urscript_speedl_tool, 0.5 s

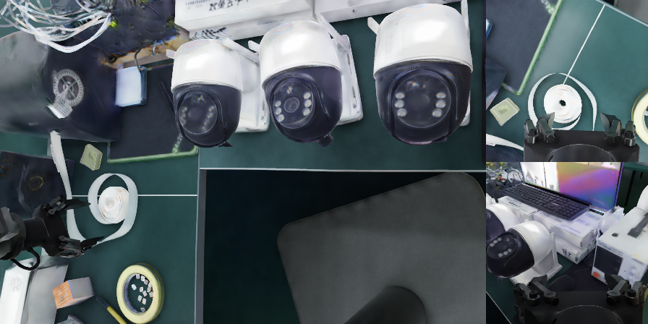R 125 504 129, -52 60 61, 76 1 65, 89. L -678 615 -54, -2 100 9, 46 9 -88, 73. Camera 693, -48 87 7, 87 49 0

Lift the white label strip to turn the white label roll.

speedl(in_tool([0.000, 0.000, 0.000, 0.00, 0.00, 0.00]), a=5) # right
rq_move(0) # right
speedl(in_tool([0.005, -0.031, 0.020, -0.10, -0.04, -0.15]), a=5) # left
rq_move(8) # left
